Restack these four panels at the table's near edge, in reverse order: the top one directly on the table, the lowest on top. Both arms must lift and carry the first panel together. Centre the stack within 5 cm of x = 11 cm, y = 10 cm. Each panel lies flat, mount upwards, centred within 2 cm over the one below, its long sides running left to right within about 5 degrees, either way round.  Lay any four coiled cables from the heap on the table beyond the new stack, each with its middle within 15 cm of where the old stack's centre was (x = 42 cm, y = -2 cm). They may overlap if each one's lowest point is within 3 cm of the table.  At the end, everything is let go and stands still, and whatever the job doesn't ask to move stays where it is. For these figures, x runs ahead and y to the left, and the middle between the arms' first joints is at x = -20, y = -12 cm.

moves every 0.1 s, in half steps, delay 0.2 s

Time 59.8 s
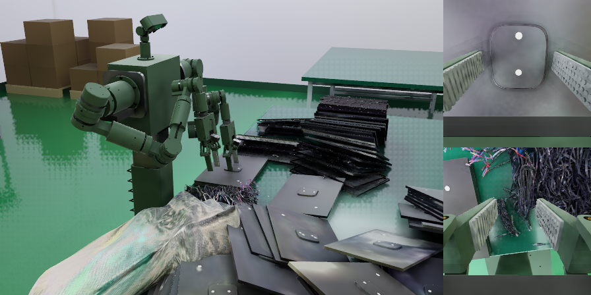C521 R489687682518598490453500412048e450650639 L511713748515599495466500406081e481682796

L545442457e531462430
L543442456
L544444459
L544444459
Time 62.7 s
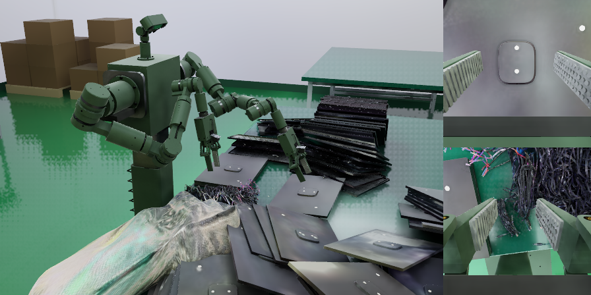C521 R489687682518598490453500412048e450650639 L588700684544588482458503409082e510636763

hold
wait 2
L502512501
L504524500
L503528499
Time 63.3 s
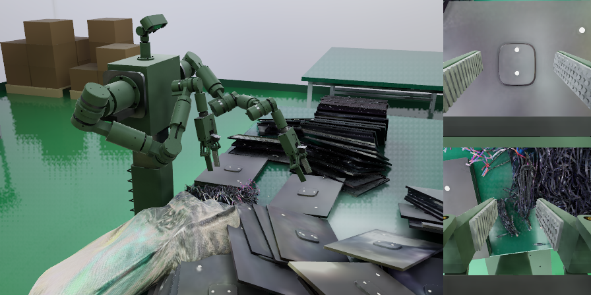C521 R489687682518598490453500412048e450650639 L588701684545588482458503410082e510635763

L503528499
L502520501
L502520501498498499500e505508508
L503524499
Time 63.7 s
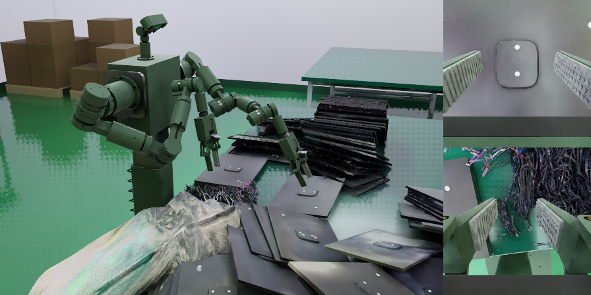C521 R489687682518598490453500412048e450650639 L589707684544588482458503410082e509636763

L503528502
L503528499
L503520499
L502516501
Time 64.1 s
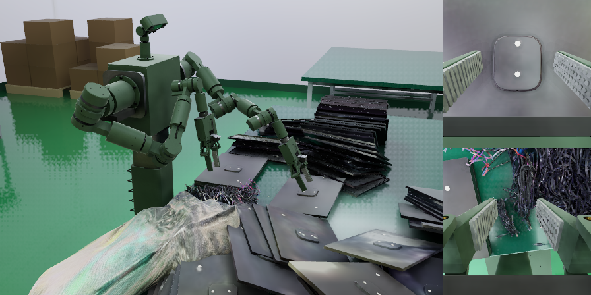C521 R489687682518598490453500412048e450650639 L589712683545587482458502409082e509637763

L502520501
L500516500
L500510500
L501504498500500500473
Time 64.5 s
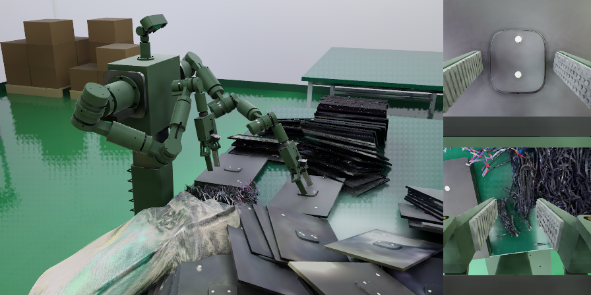C521 R489687682518598490453500412048e450650639 L590716684545587482458502409082e509637763

L500500500500500500473
L500498500500500500478
L500502500500500500485
L500500500500500500485
